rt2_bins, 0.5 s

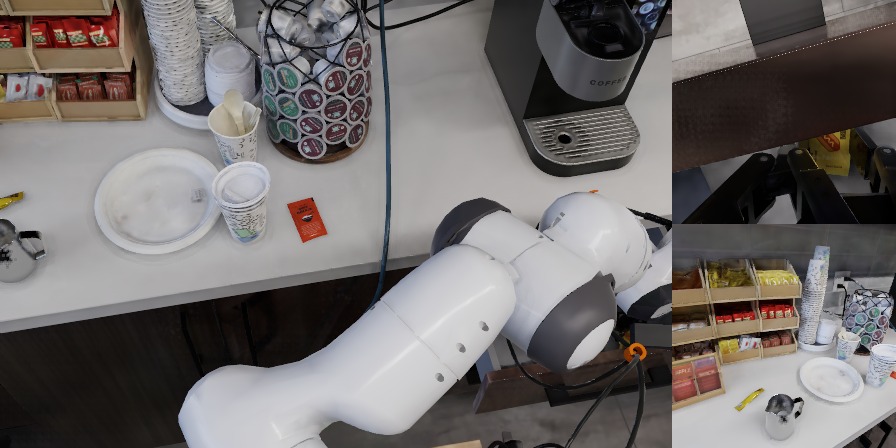R 299 -635 -148, 0 0 -100, 22 98 0, 35. Camera -212 -27 1107, 55 -8 -83, -14 -99 0

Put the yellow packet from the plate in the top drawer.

0 128 128 128 128 128 128 255
